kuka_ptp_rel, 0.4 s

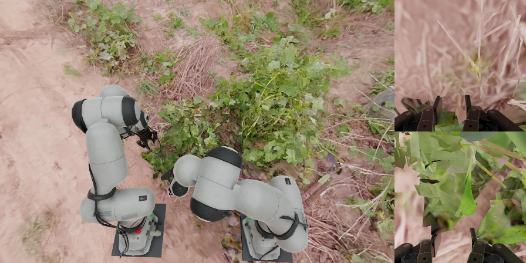R joints 90 43 -28 -130 -90 181 120, 224 120 27, 36 7 -93, 62 -77 18, 46. L joints 9 40 -3 -124 -18 146 -19, 451 319 21, -26 -24 -94, 68 -74 0, 37. Camera -151 31 1277, 50 0 -87, 3 -100 2

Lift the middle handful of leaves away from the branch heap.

R: PTP_REL {A1 -0.04, A2 -0.19, A3 -0.09, A4 -0.15, A5 -0.35, A6 -0.09, A7 0.10}
R: GRIP(45.6)
L: PTP_REL {A1 0.00, A2 -0.04, A3 -0.02, A4 -0.09, A5 0.00, A6 0.03, A7 -0.01}
L: GRIP(37.3)
